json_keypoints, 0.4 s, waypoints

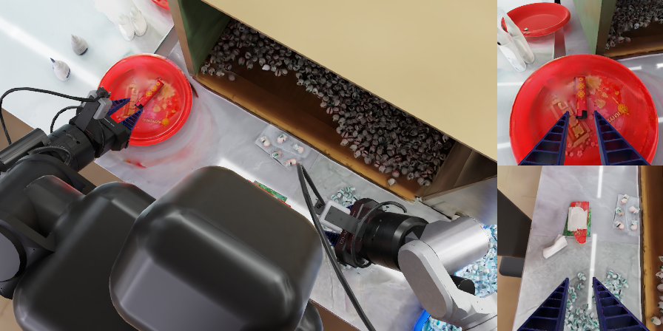R 237 -133 112, -7 53 -85, 99 13 0, 34. L 238 341 34, 86 -11 -51, -12 -99 0, 35. Camera 87 -45 1139, 15 10 -98, 54 -84 0
{"right": {"points": [245.5, -196.1, 213.6, 210.5, -136.4, 112.0, 263.7, -129.2, 112.0]}, "left": {"points": [134.9, 354.2, 95.0, 234.2, 313.8, 34.4, 241.0, 368.7, 34.4]}}

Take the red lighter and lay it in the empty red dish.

{"right": {"points": [245.9, -196.1, 213.9, 210.6, -136.2, 112.4, 264.2, -129.0, 112.4]}, "left": {"points": [110.8, 356.8, 153.1, 209.9, 315.7, 92.5, 217.1, 371.6, 92.5]}}
